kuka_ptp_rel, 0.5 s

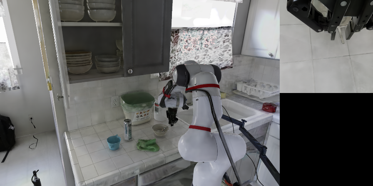R joints -29 31 1 -110 1 151 -111, 597 -309 282, 15 -8 -99, 98 -13 16, 28. Camera -382 548 995, 81 -48 -34, -51 -86 0

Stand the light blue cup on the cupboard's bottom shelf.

PTP_REL {A1 -3.99, A2 -5.16, A3 4.24, A4 -1.84, A5 6.15, A6 -5.52, A7 -5.28}
GRIP(39.9)
